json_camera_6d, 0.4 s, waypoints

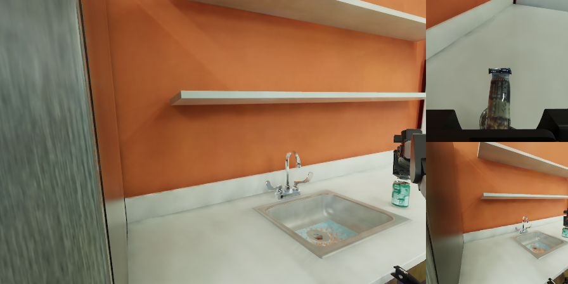R 792 145 856, 56 31 77, 79 6 -60, 30. Camera 431, -4 -99 -13
{"arm": {"position": [0.792, 0.145, 0.856], "rotation": [0.235, -0.949, 0.212, 0.794, 0.062, -0.605], "gripper": 0.030}}

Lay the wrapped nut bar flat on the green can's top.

{"arm": {"position": [0.788, 0.174, 0.859], "rotation": [0.240, -0.938, 0.251, 0.809, 0.050, -0.585], "gripper": 0.020}}
